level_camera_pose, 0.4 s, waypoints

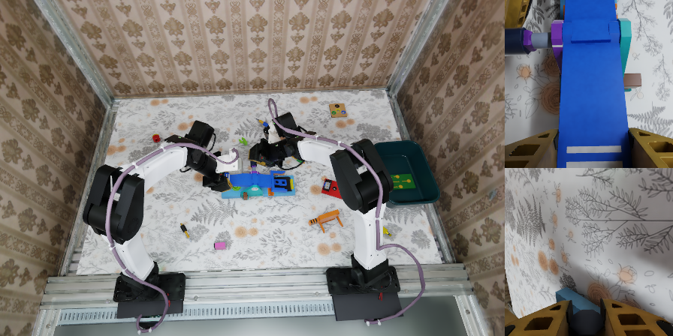R -17 876 532, -72 68 15, 69 73 3, 21. L -96 855 446, 55 84 2, 4 0 -100, 43. Camera 939, -2 87 49, 100 2 0
R496719383428568515569573503021 L476714362555584502504500400043

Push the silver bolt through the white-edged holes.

R496719382428568515569572503018 L476714362554584502505500400029
